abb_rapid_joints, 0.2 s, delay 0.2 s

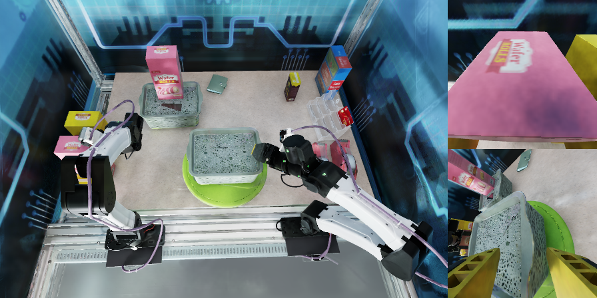R joints 37 43 35 -28 0 53, 217 -139 182, 64 49 -59, -1 -77 -64, 60. L joints -3 89 55 -56 -69 -91, 261 447 162, 5 94 -35, 100 -5 -1, 82. Camera -173 33 931, 48 -5 -87, -7 -100 2
T_ROB_R: MoveAbsJ [37.0,42.8,34.6,-27.7,0.0,52.7], vmax, fine, tool0;
T_ROB_R: g_MoveTo 60.2;
T_ROB_L: MoveAbsJ [-3.3,89.5,54.9,-55.8,-69.2,-91.0], vmax, fine, tool0;
T_ROB_L: g_MoveTo 81.6;

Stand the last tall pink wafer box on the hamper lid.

T_ROB_R: MoveAbsJ [35.9,42.9,35.1,-28.5,-1.1,51.8], vmax, fine, tool0;
T_ROB_R: g_MoveTo 59.7;
T_ROB_L: MoveAbsJ [-3.3,89.5,54.9,-55.4,-69.4,-90.9], vmax, fine, tool0;
T_ROB_L: g_MoveTo 77.8;
